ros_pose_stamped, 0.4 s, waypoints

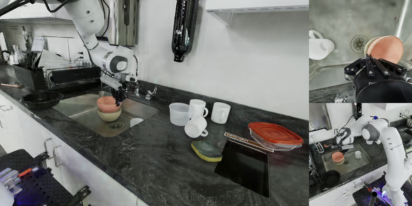R 639 189 132, 0 20 -98, 4 98 20, 4. Camera 14 -457 493, 80 48 -36, 54 -84 8
pose: {position: {x: 0.6394, y: 0.1888, z: 0.1321}, orientation: {x: -0.019, y: -0.995, z: -0.099, w: 0.004}}
gripper: {position: 0.0036}

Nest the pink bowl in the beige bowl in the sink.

pose: {position: {x: 0.6444, y: 0.1943, z: 0.0951}, orientation: {x: -0.012, y: -0.994, z: -0.105, w: 0.002}}
gripper: {position: 0.0000}
